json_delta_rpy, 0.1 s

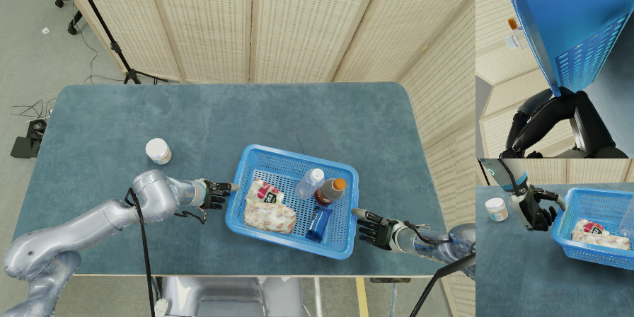R 376 -337 133, 83 52 -20, 4 -41 -91, 8, tips -26 104 104, -50 116 133, -44 86 82, -52 85 64, -65 83 51. L 430 -17 134, 52 -84 -16, 20 30 -93, 8, tips 19 96 108, 50 109 135, 48 82 96, 54 78 73, 64 80 57. Camera 238 -27 846, 37 2 -93, 3 -100 0

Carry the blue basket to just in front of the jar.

{"right": {"position": {"x": -1.6, "y": 17.1, "z": 0.7}, "rotation": {"roll": 0.2, "pitch": 0.2, "yaw": 0.5}, "grip": 0.00}, "left": {"position": {"x": -4.3, "y": 17.5, "z": 1.0}, "rotation": {"roll": 0.1, "pitch": 0.2, "yaw": 0.5}, "grip": 0.00}}
